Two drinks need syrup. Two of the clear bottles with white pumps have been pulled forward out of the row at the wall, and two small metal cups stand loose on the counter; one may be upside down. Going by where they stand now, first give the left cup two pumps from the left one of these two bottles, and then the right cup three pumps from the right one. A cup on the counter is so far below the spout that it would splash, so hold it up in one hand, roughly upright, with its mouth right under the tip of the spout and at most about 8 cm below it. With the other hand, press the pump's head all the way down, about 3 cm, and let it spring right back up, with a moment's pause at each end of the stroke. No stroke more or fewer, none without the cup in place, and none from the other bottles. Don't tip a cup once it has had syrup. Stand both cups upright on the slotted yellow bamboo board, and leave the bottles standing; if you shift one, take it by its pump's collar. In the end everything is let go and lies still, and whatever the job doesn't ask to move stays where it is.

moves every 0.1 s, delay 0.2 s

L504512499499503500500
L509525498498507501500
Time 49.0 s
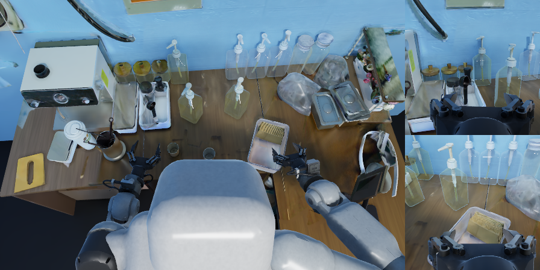C566 R579772357481559578597500524090e629685223 L443767360516525595599500484090e416747202

L516548497495513502500
L521562497494517502500e468501519
L520569496493517502500e469504525
L520569495493517503500
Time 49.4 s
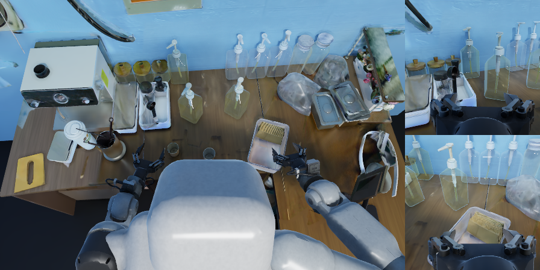C566 R579772357481559578597500524090e629685223 L450782359532530590594501467090e410747206

L514551497494513502500
L508535499496508501500
L504515500499504501500
L501507499
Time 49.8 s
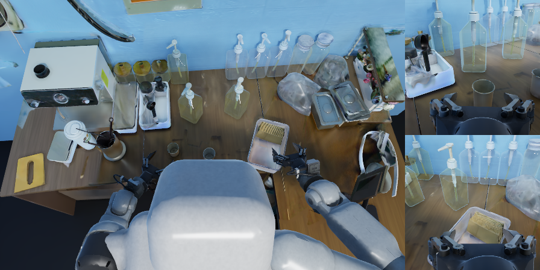C566 R579772357481559578597500524090e629685223 L456802357547537580586500450090e402749214

hold
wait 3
L503502504
L505504508
L509507515
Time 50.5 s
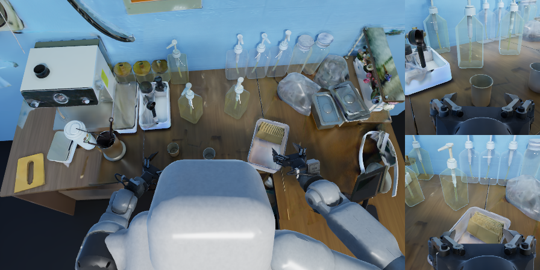C566 R579772357481559578597500524090e629685223 L457804358548538579586501448090e402750217

L512511521
L513511523
L512511522
L509509515499499499460
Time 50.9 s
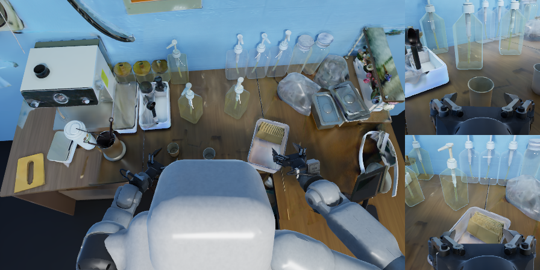C566 R579772357481559578597500524090e629685223 L461807364548537579585501448090e404754222

L506506510499499499460
L502504504500500500460
L500501502500500500460
L500501500500500500460
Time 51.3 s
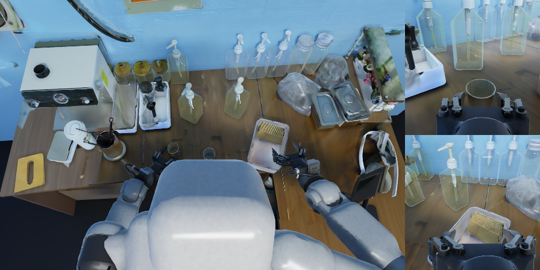C566 R579772357481559578597500524090e629685223 L464810369548537579586500448048e407757228

L500501500500500500460
L500501500500500500460
L500501499500500500460
hold
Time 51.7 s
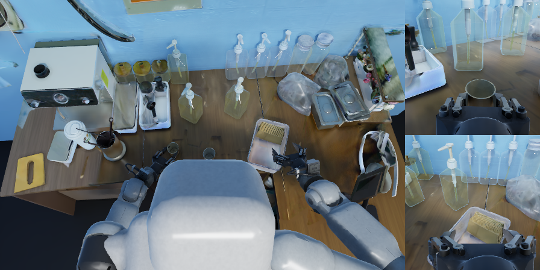C566 R579772357481559578597500524090e629685223 L464810369548537579586500448046e407757228

R490497506500498500460 L500492501
R480494512501496500460 L500483503499501500490
R460488523502492501460 L502466513498506501490
R445485530501489501460 L504452523498509501490
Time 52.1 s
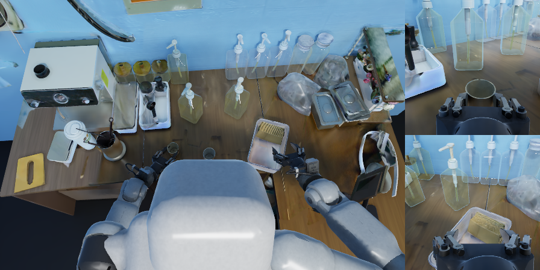C566 R576771359479559578597500526060e630685229 L465808369548539578585499448046e405757231

R438482535502487501460 L504442539499514502490
R438481536503486501465 L507446545497518502490
R438482535502486500481 L505449552496520503490
R438482536502487500500 L506454552494520503490
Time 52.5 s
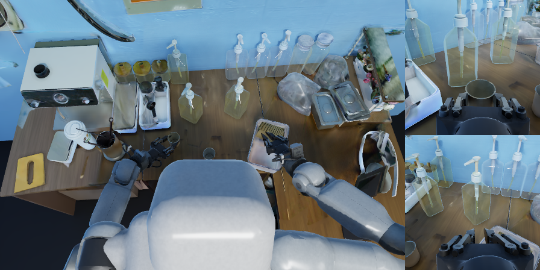C566 R558766370468557576593502538012e633684247 L467793378560544567575497434046e399756244

R437481536503487500500 L503465542495515502490
R438482535503487500500 L501475532497510502490
R438482535503487501500 L500491514498505501490
R439482535503487501500 L499496507e493491509
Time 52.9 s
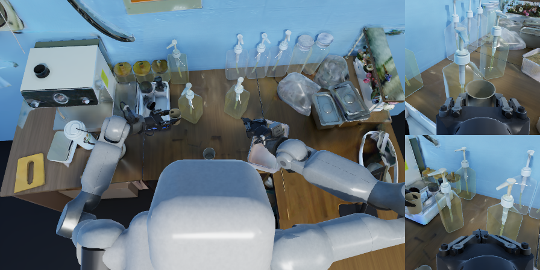C566 R535760385455555570585502553000e631678275 L471776396573551546556494417046e392750276

R439483535502487500500 Le493494502
R438483534502487500500
R440483534502488501500 L500498501
R442485532502489501500 L500498501
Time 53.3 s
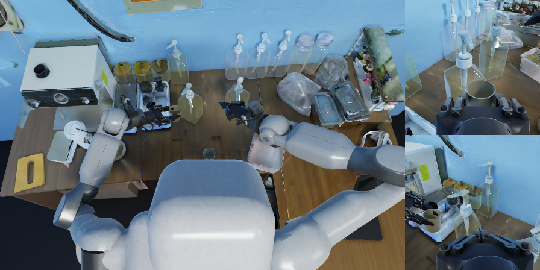C566 R509751401441552562573501569000e619673300 L471775398574552543554494416046e390746282

R457490524502492500500
R470494515501494500500
R486499507 Le494495501
R496499503 Le494495501
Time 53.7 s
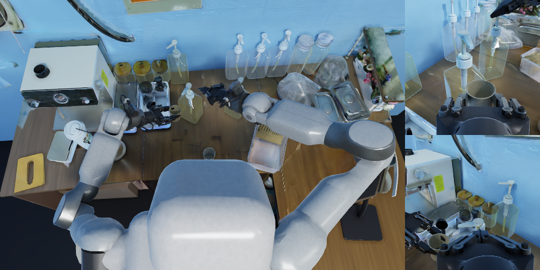C566 R493747411433550556564500577000e608672313 L471775398574552543554494416046e390746282

hold
hold
hold
hold
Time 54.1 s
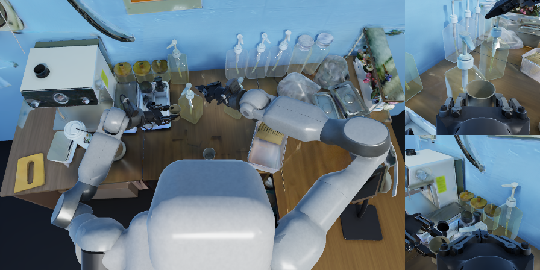C566 R490747412433550555563500578000e606672315 L470775399574552544554494416046e389745283

hold
hold
hold
hold
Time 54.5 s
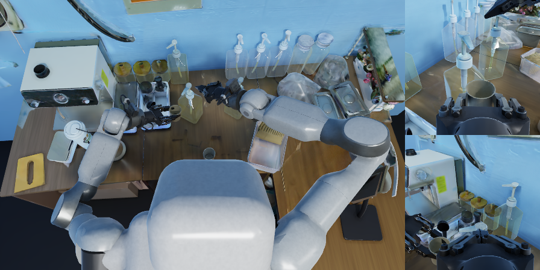C566 R490746412433550555563500578000e606672316 L471775398574552543554494416046e389745283

R497502502 L502499502
R495503505 L503499505
R489505510 L507499510
R484507513 L510500514
R483507513 L511499515
R484507512 L509499515e504494517
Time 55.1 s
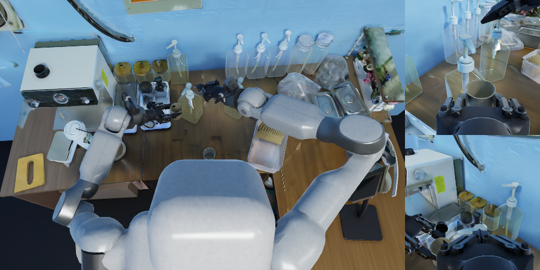C566 R488748415433550555563500578000e603672318 L473774401574551544554494416046e390745286

R489505508 L506500511e500493512
R493503504 L504501506
R499512500499500499500 L501501502
R502520498
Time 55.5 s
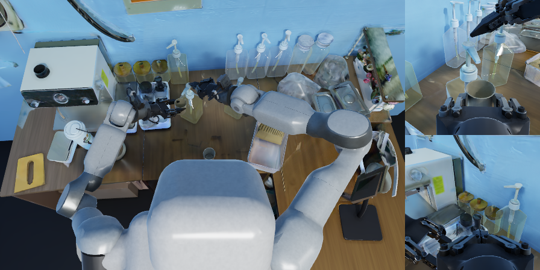C566 R483750419433550554563500578000e598674322 L476773406574551544554494416046e392743291

R503528496499500499500
R505531495498500498500
R508539492496500497500 Le495495502
R509545490496500496500 Le494494502
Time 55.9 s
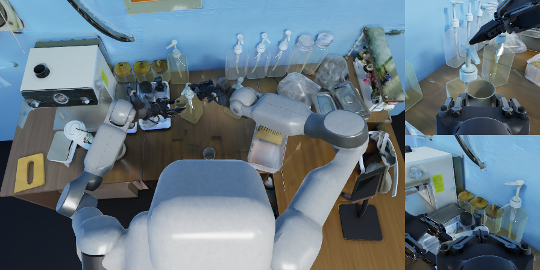C566 R483755419432549555563500578000e597677323 L477774406574552544554494416046e392743291

R511545489496501496500
R512542487495501495500
R511535488495500495500
R510532489496500495500
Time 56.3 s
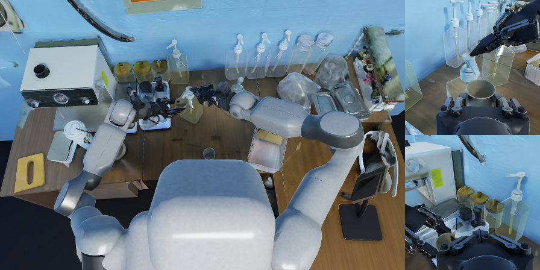C566 R483761419432549555563501577000e596680324 L477774406574552544554494416046e391742292

R511532489496500496500
R510531489495500496500
R511531488495500496500
R511531489496500495500
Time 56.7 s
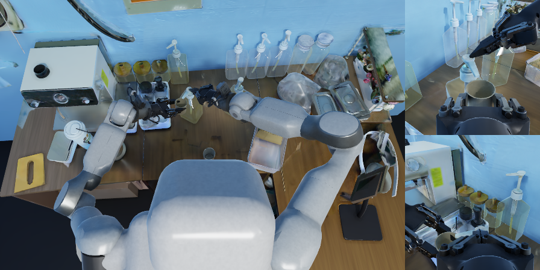C566 R483761419432549555563501578000e596680324 L477774406574552543554494416046e391742292

R510531488496500495500
R511531488495500495500
R507513493497500497500
R503496496499500498500
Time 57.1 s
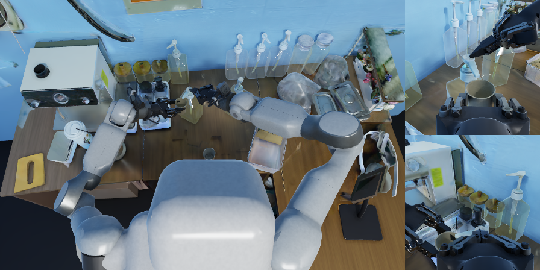C566 R483761419432549555563501578000e597679324 L477774406574552543554494416046e391742292

R502486499
R500481501500500499500
R500485501
R501490501 Le494493502
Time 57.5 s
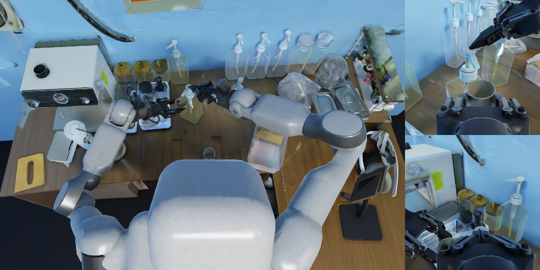C566 R482754419432549555563500578000e597677323 L477774406574552543554494416046e391741292

R500492501 Le494493502
R499494501
hold
hold
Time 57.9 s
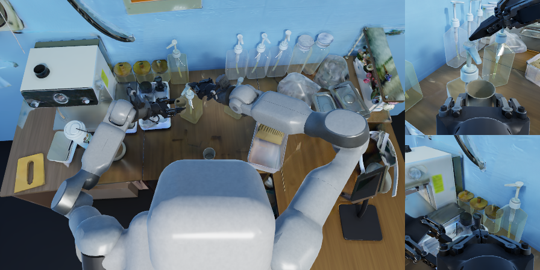C566 R482752419433550554563500578000e597675323 L477774406574552544554494416046e390740292

R503508498
R505517496499500499500
R506527494
R506531494498500499500
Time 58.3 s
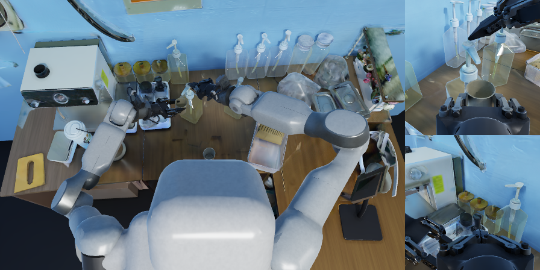C566 R483754419433550554563500578000e597676323 L477774406574552543554494416046e390740292

R509542491496500497500
R510548489496500496500 Le494493503
R511546487496500495500 Le493492503
R513546485495500495500
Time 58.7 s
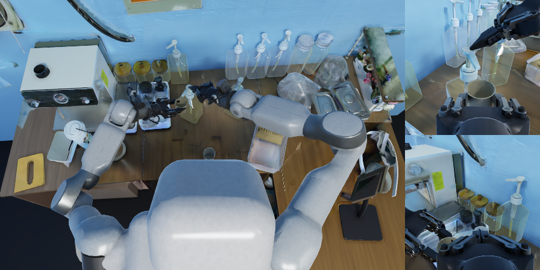C566 R483759419432549555563500578000e597679323 L477773406574551544554493416046e389740292

R512539486495500495500
R511536486495500495500
R511534487495500495500
R511534487495500495500
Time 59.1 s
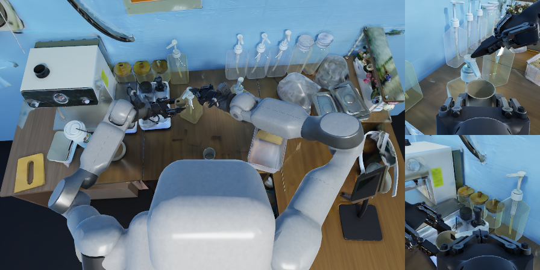C566 R483761419432549555563500578000e597680323 L477774406574552544554494416046e388738293

R511534487495500495500
R511534487495500495500
R511534487495500495500
R511534487495500495500
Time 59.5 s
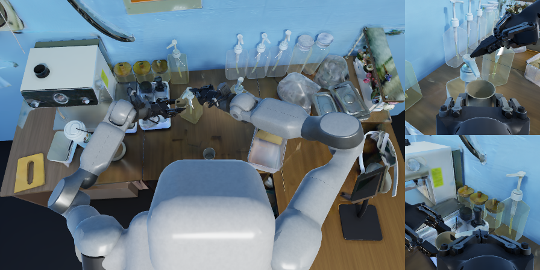C566 R483761419432549555563500578000e597680323 L477774406574552543554494416046e388738293

R512534487495500495500
R507516492496500497500
R503498496498500498500
R501486499
R500482501499500499500
R499484502
R500489501
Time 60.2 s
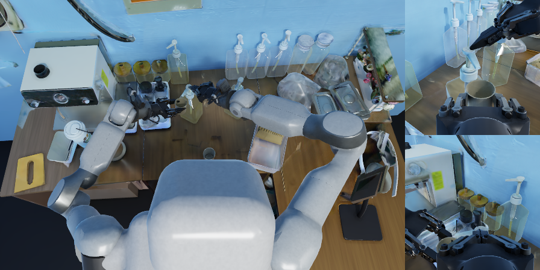C566 R482754419432549555563500578000e597677323 L477774406574552543554494416046e388738293

R499492501
R499495501
hold
hold
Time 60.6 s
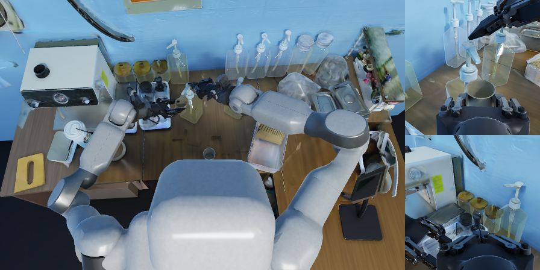C566 R482751420433550554563500578000e598675323 L477774406574552543554494416046e387738292

hold
R505495500501501500500 L495501493
R509490500 L490501487500499500490
R526487501500504500500 L480504471500495500490
R542486501500507500500 L474504459501493500490
R557491502500509501500 L469507449501489501490e467490435
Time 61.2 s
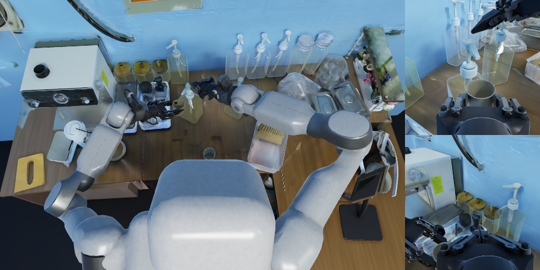C566 R487749419434550556565500576000e602674319 L472774402572551547557494418046e382737284

R566497501500510500500 L469507448502486500490e468483430
R571501501500510500500 L469509444502484500490
R570500500500510500500 L468510443502483500490
R570500501500511500500 L469509442502483500490
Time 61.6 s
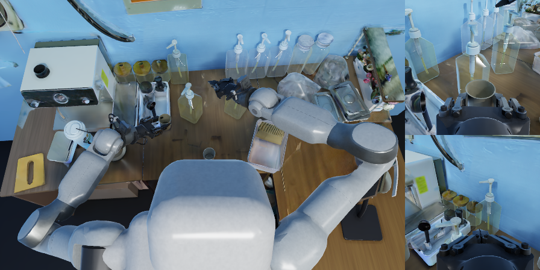C566 R510747418441550563573501568000e613673308 L455777384560550563574497433046e370731260

R570499501501511500500 L468509442502482500490
R560500501501509500500 L466510445501483500490
R550500500500508500500 L464511448501483500490
R529499500500504500500 L459511455501483500490
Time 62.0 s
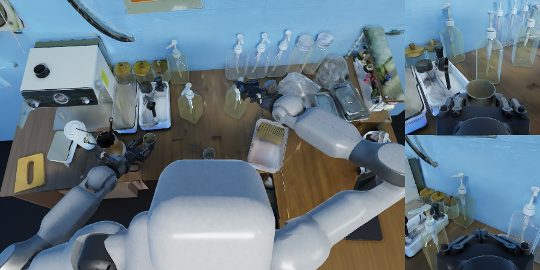C566 R533747418449550570581500558000e622674295 L441780365542547577588499452046e364719236

R514499500 L456512459501484500490
R505500500 L450512467501484501490
R503500501 L447512471501484500490
R502501501 L442512478501485500490
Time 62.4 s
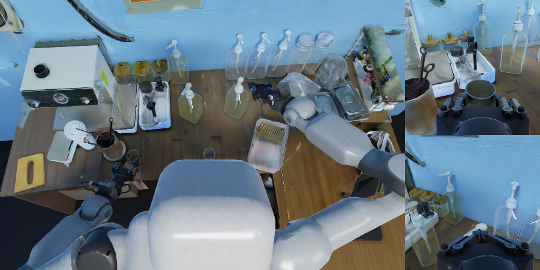C566 R543747417452550573584500554000e626675289 L420784348520544588598500478046e367708215

L437514482501486501490
L434513487501486501490
L433514487501486501490
L433513488501487501490
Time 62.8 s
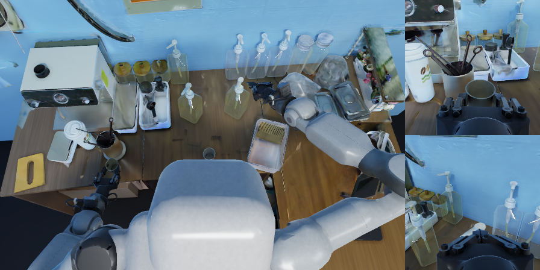C566 R544747417453550573584500554000e626675289 L399787343504542591600500496046e373707205

L433514488501486501490
L433512489501486501490e513514493
L434511490501486501490
L435510490501487501490
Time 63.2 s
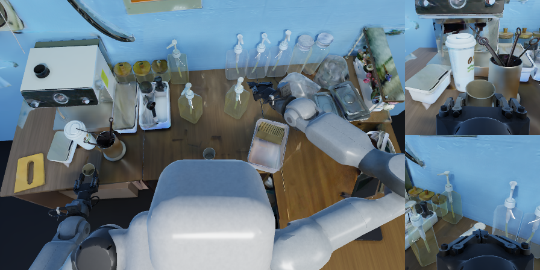C566 R544747417453550573584500554000e626675289 L373792339486540591599500515046e377709200

L437510490502487501490
L453508492501491501490
L470506495500494500490
L486502498e504507500
